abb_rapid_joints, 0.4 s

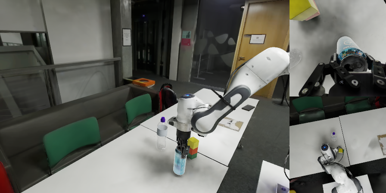R joints 1 13 14 -130 -5 142 -29, 520 134 147, -1 -1 -100, -74 67 0, 66. Camera 217 803 748, 61 -71 -35, -75 -66 1
MoveAbsJ [0.8,12.7,13.8,-129.5,-4.6,142.1,-29.2], vmax, fine, tool0;
g_MoveTo 65.8;

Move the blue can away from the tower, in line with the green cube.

MoveAbsJ [0.6,12.4,13.9,-129.8,-4.0,142.2,-29.7], vmax, fine, tool0;
g_MoveTo 65.0;
